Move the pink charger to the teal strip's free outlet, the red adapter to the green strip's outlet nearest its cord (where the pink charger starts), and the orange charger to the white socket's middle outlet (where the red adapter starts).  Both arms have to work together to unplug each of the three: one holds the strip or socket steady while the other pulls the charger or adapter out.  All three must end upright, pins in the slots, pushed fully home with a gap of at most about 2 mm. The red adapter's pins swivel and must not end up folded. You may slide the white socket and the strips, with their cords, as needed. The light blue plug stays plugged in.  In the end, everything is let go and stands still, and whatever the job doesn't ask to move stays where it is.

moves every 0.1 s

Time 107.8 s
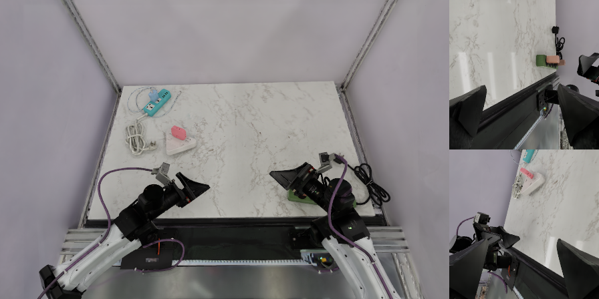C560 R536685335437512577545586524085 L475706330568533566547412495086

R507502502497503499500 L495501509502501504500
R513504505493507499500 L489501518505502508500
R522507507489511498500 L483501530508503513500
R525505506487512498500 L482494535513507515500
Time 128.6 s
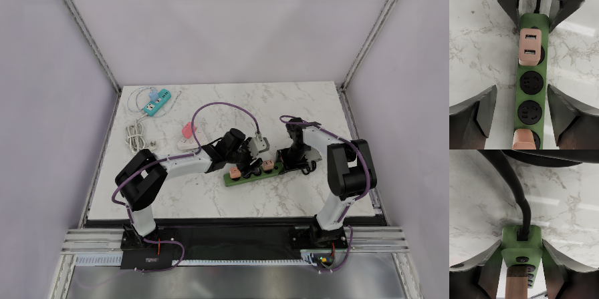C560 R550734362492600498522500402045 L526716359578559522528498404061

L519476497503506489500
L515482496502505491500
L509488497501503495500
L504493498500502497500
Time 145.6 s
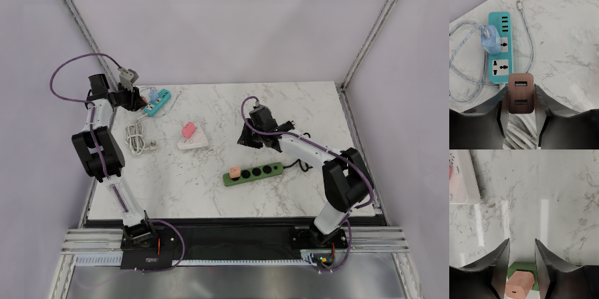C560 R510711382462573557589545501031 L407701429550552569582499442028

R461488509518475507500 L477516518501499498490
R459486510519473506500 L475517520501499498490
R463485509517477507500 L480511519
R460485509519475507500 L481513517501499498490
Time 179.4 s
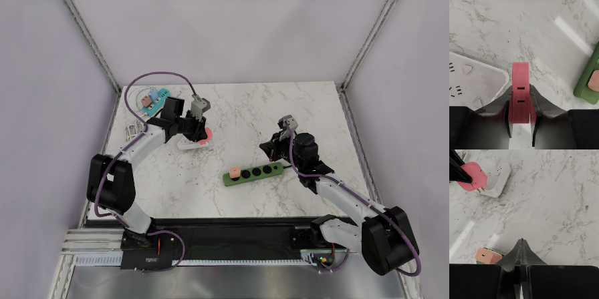C560 R528696369439529574579532553000 L476704386563565542565484426017

R542534475483512499500 L531498482504507503490
R533531479485510500500 L526498484503506502490
R530529478485509500500 L526498484503506502490
R531533476484509500500 L526498486503505502490
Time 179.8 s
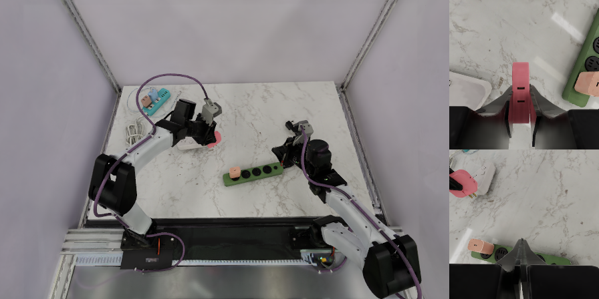C560 R539697365448531579584535541000 L485704381566565538559487421017

R539535472482510501500 L532498484504507502490
R530531477484508501500 L527498487503505501490
R527531476484506502500 L528498488504506501490
R527534475482506502500 L528499491504505501490
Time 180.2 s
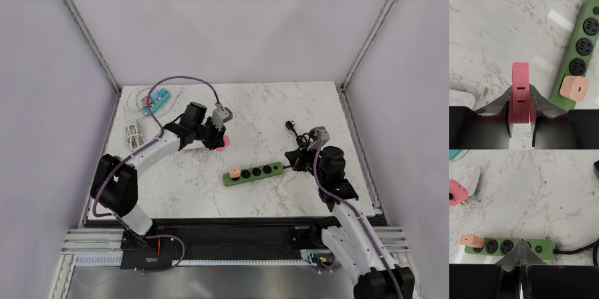C560 R550696360457533584588538530000 L494704376568565534553489416017

R534535471481508503500 L535500489504507502490
R526533476483506502500 L529500491503505502490
R518530476485503502500 L531499491503506502490
R513530478485500502500 L532499491504506502490
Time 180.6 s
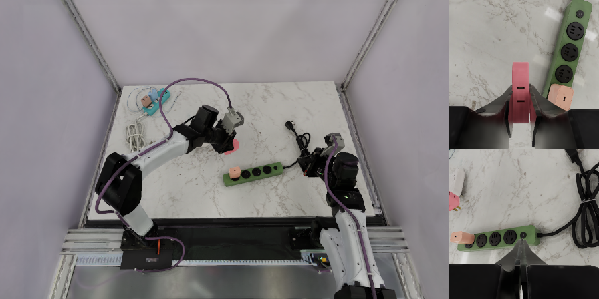C560 R560698356466537587589541518000 L502704372570565530547491412017

R516530479485501502500 L536499490504507502490
R511524484488501502500 L542501485504509502490
R500519488490497502500 L542501484504509502490
R493516491492494502500 L537501488504508502490
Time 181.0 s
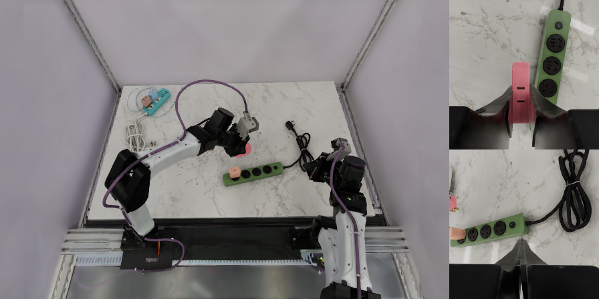C560 R566702352470543585590543510000 L515704367572565524537493407017

R494514494493495502500 L538501488504508502490
R495512496494496501500 L540502487505508502490
R495512497495497501500 L533503489504506502490
R497510498495498501500 L534505488504507503490
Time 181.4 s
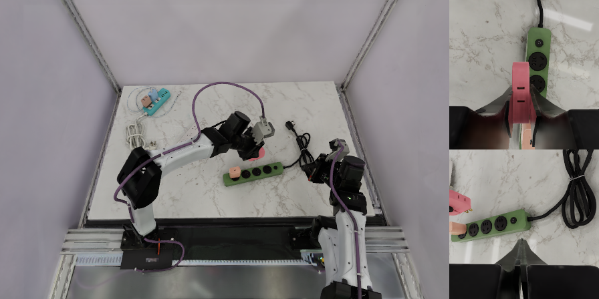C560 R565703351468545583589544511000 L527704363573565519529495404017

R498508498496498501500 L531506490504506503490
R498506498 L530505493504505502490
R499503499 L522512492503504503490
L515515494503503503490
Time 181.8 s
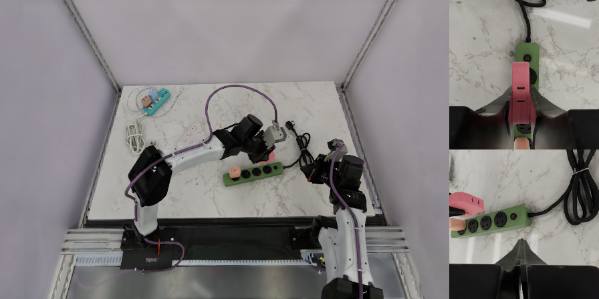C560 R564705351466548581589545511000 L535706360574565516524497403017

L511515497503502502490
L510512499504502501490
L510509499504502501490
L508509499504502501490
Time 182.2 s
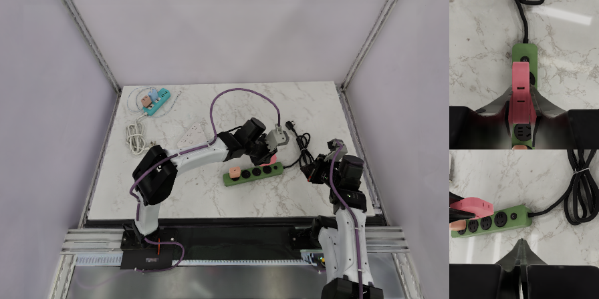C560 R564705351466548581589545511000 L537710360573566515523497403017

L505511500503501501490
L504511500503501501490
L503512500503501501490
L502512499
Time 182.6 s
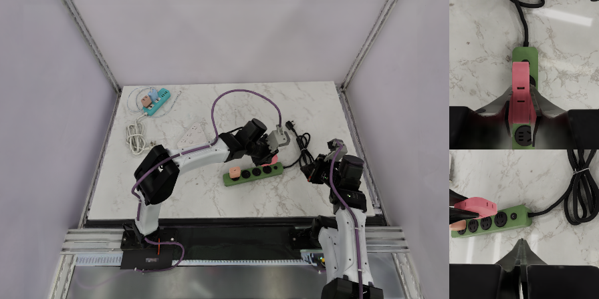C560 R564705351466548581589545511000 L539710360574565516522498403017

L500513498
L499513497
L498512497
L498513497501501503490
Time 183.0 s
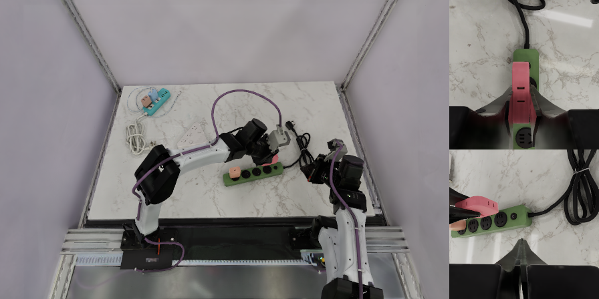C560 R564705351466548581589545511000 L539710360575565516522499403017

L498513496501501503490
L498512496
L499508497
L500503499
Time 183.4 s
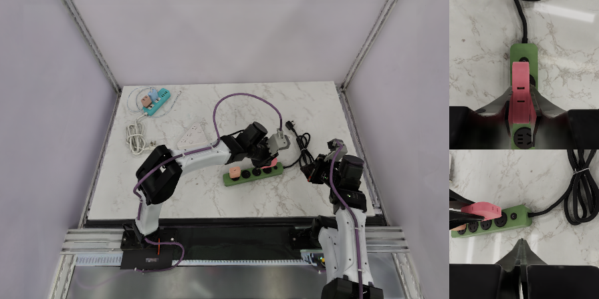C560 R564705351466548581589545511000 L539714359573567516521500402017

L501499501
L500498501
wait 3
L499498503500499499490
L497498507
L497500506500498500490
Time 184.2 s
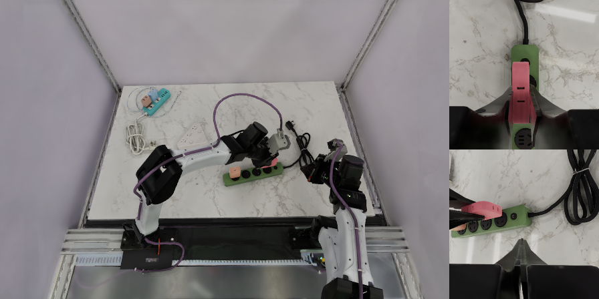C560 R564705351466548581589545511000 L539714360573566516521500402017

L497503505
L498508503499499501490
L498512503498499502490
L498516502498499503490
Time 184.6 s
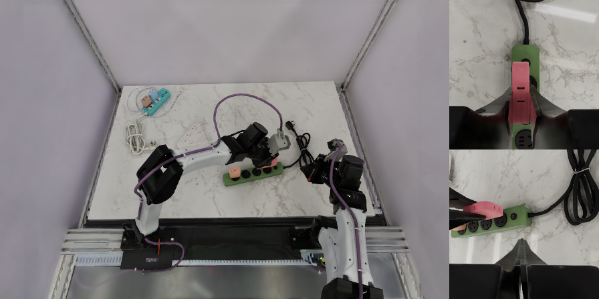C560 R564705351466548581589545511000 L539715360573567516522500402017

L497519502497499503490
L497517502497499503490
L496515502497499503490
L496513501497499503490
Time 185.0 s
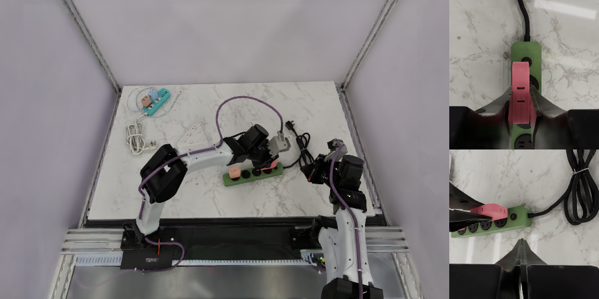C560 R564705351466548581589545511000 L539719360571568515522499402017

L497506501498499501490
L498500502500499500490
L498501502
L498501502
L497501503
L497501503
L497501503
L498501502
L498501502
L498501502
L498501502
L498501502
L498501501
L498501502
L498501501
L498501501
L498501501
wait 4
L494515496497500503490
L489529493495500506490
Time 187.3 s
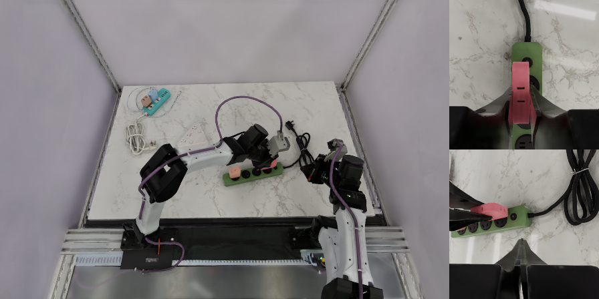C560 R564705351466548581589545511000 L539719360572567516522499402017

L486536492494500508490
L480548487492500512490
L473561482489500517490
L471562481489499518490
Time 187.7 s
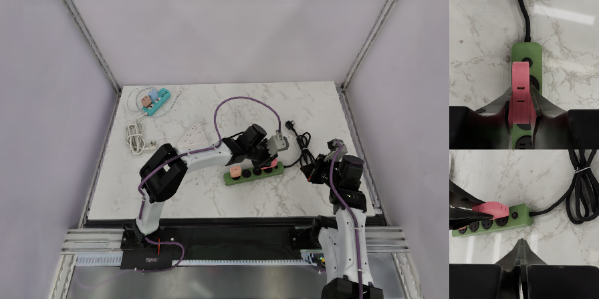C560 R564705351466548581589545511000 L539719361574565515521499402017

L471562480489499519490
L471561480489499520490
L471559481489499520490
L472556481489499519490
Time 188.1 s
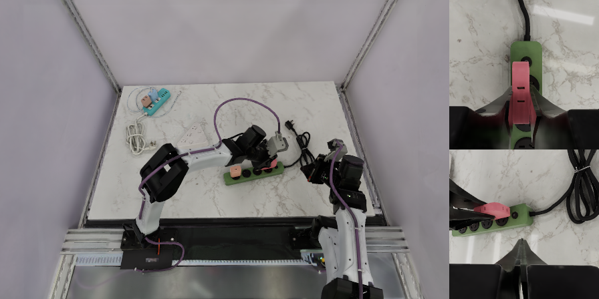C560 R564705351466548581589545511000 L539720361574565515521499402017

L479541486492499515490
L486526490495499511490
L492512494497500507490
L498498497500500503490
L497499498499500504490
L497499497499500504490
L497499497499500504490
L498499497499500503490
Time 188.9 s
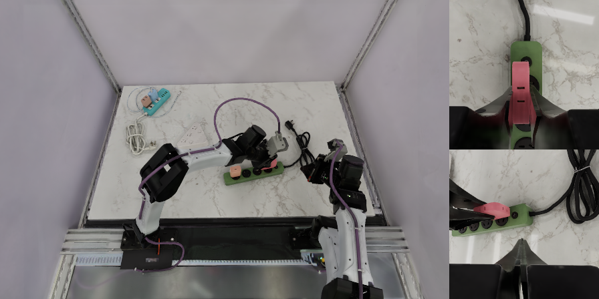C560 R564705351466548581589545511000 L539720361574565515521499402017

L498499497499500503490
L498499497499500503490
L498499497499500503490
L499499497
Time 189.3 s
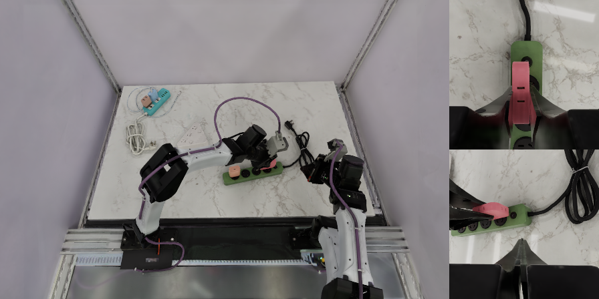C560 R564705351466548581589545511000 L538720361573567515522499402017

L500499497
L501499497
L502499498
L501499498
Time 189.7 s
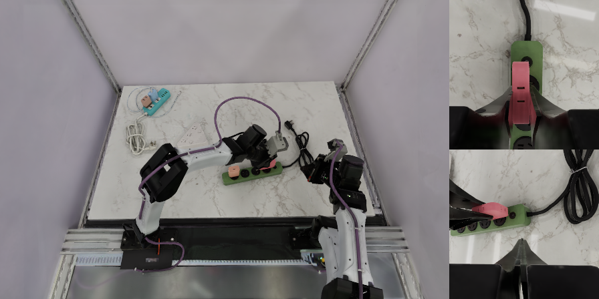C560 R564705351466548581589545511000 L538720361572568515522499403017

L501499499
hold
hold
L501497500501500499540
L501495500501500499540
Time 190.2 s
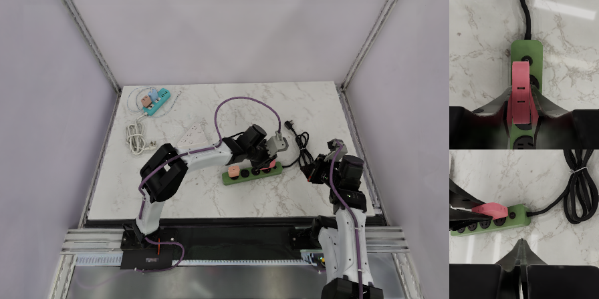C560 R564705351466548581589545511000 L538720361572568515522499403019

L502488501502500497540
L505480502503501495508
L499475501503501495500
L492471500503501495500
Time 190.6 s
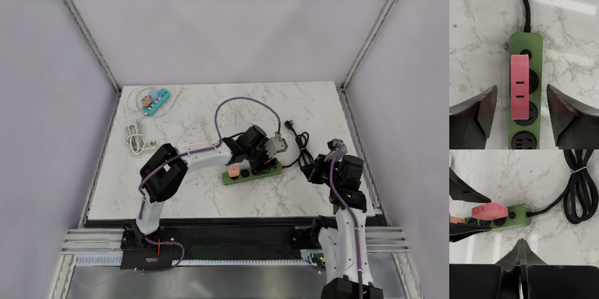C560 R564705351466548581589545511000 L536721360569571515523498403059

R487501499 L479466497503501495495
R474503498 L469464494503501495495
R475503498 L473473495502501496500
R473503500500504500500 L475481495501502496500
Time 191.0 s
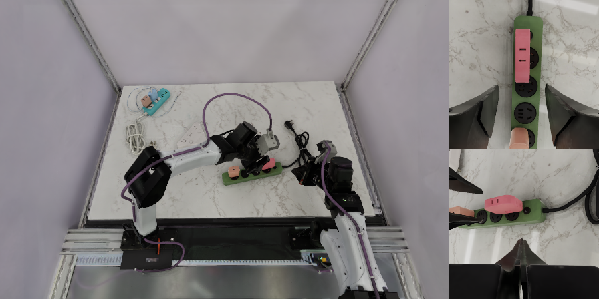C560 R556706349460547579588545517000 L527713359569570517524500403055

R475503504500509500500 L478489493501503496500
R467504503501508500500 L472495490500504496500
R463503504501509501500 L470492491500504496500
R468502508501513501500 L472486493501504494500
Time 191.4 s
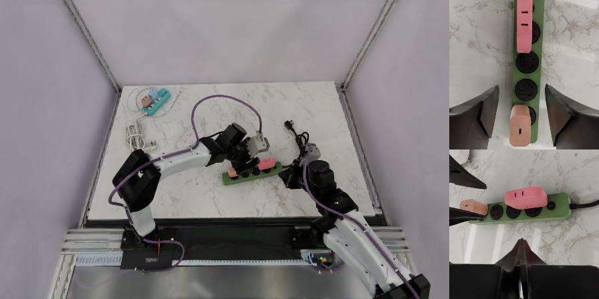C560 R542708346458549576587544520000 L517714357567572516525499403055

R468502510501514501500 L473486492502504493500
R467501511502513501500 L472489490501505494500
R466497513504513502500 L471492490501505494500
R465492514506512504500 L474492491501505494500
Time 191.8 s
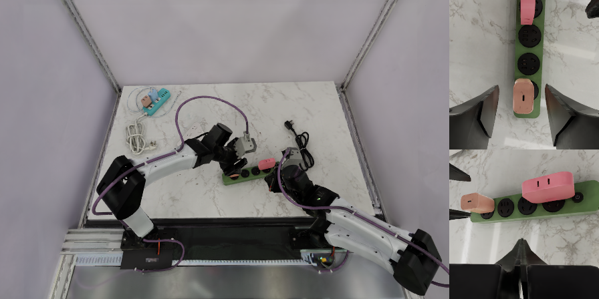C560 R532713345461554575590541517000 L508713356568571516524499403055

R475485515507511505500 L484493492501504494500
R479482521508510507500 L489493492501505495500
R482482525508509507500 L493494493501505495500
R480486524507507506500 L491495494501504495500
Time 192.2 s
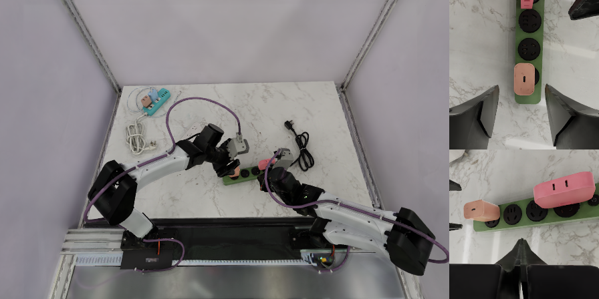C560 R525716348466553578590541512000 L501712354569571516523499403055

R480490521506505505500 L491496494500504495500
R482489517505504505500 L494494494501504495500
R485485516506503506500 L499494495501504495500
R488485516506503505500 L501495495501504495500
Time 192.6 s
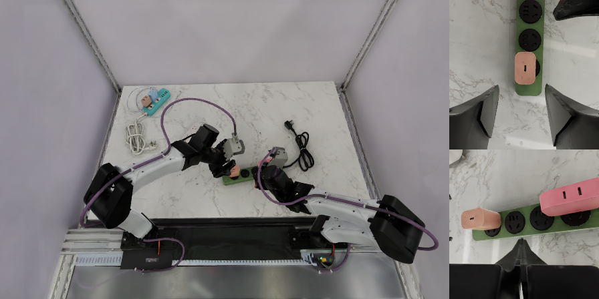C560 R521719350467552579591541510000 L499712354569571515523499403055

R490488515505503504500 L503496496500503495500
R491490515504502503500 L503496496500503495500
R492491516504502503500 L503496496500503495500
R493491514504502503500 L504496496500503495500
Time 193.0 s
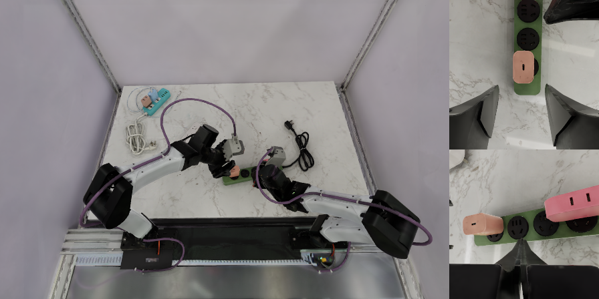C560 R520720352467551579590542510000 L498712353569571514522498402055

R493489512504502503500 L504495498501502495500
R494488509503501502500 L505494500502502496500
R495489508503501502500 L504494502502501497500
R496489507503501501500 L503496503
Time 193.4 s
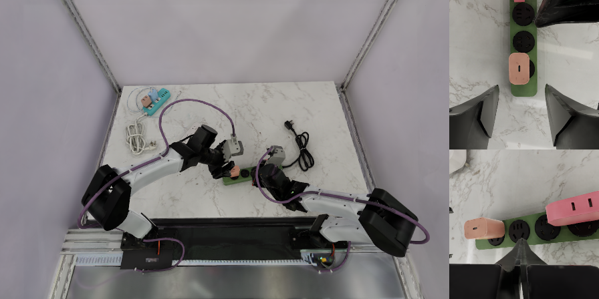C560 R519720353467550580590543510000 L499711352572568513520498402055

R495489507503501501500 L502498502
R496490506 L501500502
R498493505
R501497503
